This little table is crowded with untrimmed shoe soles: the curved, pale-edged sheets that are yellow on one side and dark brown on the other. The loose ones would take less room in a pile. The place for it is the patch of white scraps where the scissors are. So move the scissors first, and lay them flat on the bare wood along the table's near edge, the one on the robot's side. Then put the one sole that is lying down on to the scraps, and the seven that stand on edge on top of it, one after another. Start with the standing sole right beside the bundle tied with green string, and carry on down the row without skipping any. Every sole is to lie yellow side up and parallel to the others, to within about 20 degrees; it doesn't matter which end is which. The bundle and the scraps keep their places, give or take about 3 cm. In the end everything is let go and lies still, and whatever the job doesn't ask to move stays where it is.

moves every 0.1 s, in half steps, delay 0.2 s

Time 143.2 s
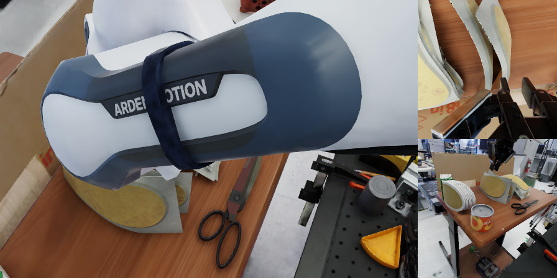C553 R464634338471596501456488411024e569518280

R490534510
R487538511
R489532512506496501500
R488530514506498501500
R486530513508498502500
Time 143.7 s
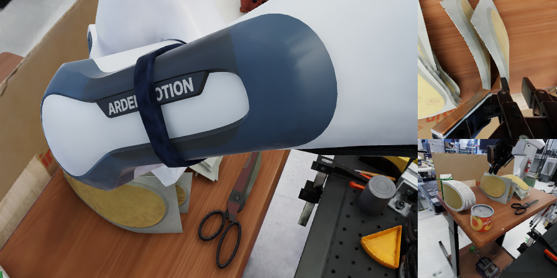C553 R464638337471596499456485412024e567519281

R486530513508498502500
R486532513509498500500
R488532514509498500500
R488526514509498500500
R490522515511498501500
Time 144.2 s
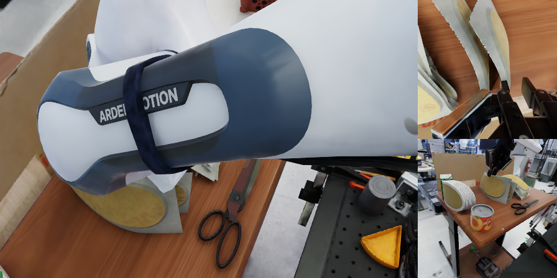C553 R463641336471596498456484412024e565521281

R491516516511498501500
R493514517508498502500
R494514515508498502500
R494514515508498502500
R495512513509498500500
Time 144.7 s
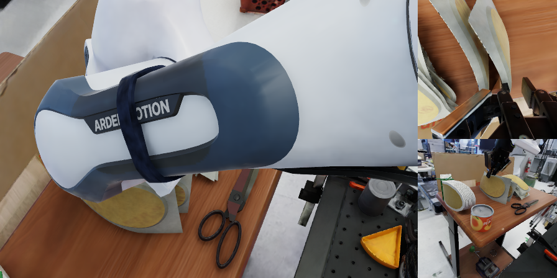C553 R462643336471596498456485411024e563522281

R495510509506498501500
R497506505
hold
hold
R500496500
